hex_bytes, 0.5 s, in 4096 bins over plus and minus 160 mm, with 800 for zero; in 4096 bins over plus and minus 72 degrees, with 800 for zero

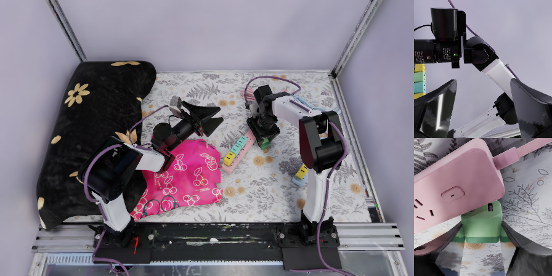R 215 939 544, -6 99 13, 90 0 43, 41. L 24 716 515, 76 -22 61, -19 -98 -11, 69. Camera 964, -1 86 51, 100 1 0

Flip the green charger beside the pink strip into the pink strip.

86675C59982B7FB975B0155D5A58B894C9F2AE7329
